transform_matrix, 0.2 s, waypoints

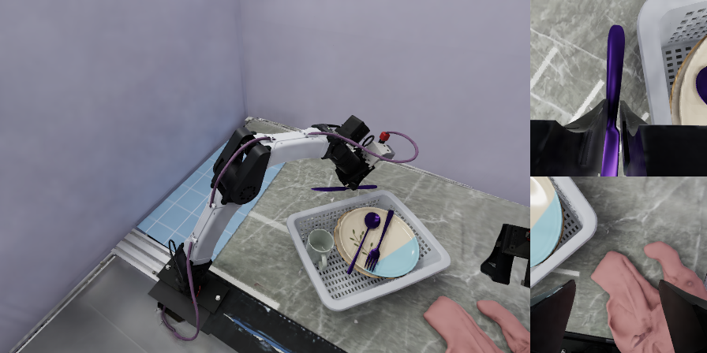R 267 -319 233, 65 11 -76, 18 -98 1, 86. L 464 6 115, 40 -55 -73, -81 -59 1, 13. Camera -120 6 703, 60 33 -73, 48 -88 -1
right matrix: 0.742 0.178 0.646 0.267 0.143 -0.984 0.108 -0.319 0.655 0.012 -0.756 0.233; gripper: 0.086
left matrix: 0.440 -0.806 0.396 0.464 -0.589 -0.592 -0.550 0.006 0.678 0.008 -0.735 0.115; gripper: 0.013

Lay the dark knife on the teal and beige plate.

left matrix: 0.523 -0.630 0.574 0.449 -0.439 -0.777 -0.452 -0.020 0.731 -0.016 -0.683 0.169; gripper: 0.000
